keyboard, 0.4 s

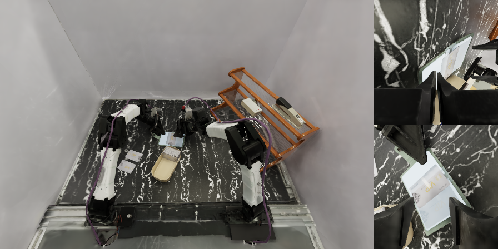R -40 755 531, -76 53 36, 62 44 65, 56. L -136 793 562, 77 64 -1, 64 -77 0, 0. Camera 812, 1 79 62, 100 -1 0

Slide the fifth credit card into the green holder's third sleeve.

R> a5 r1 w1 i7 q9 l3 z13
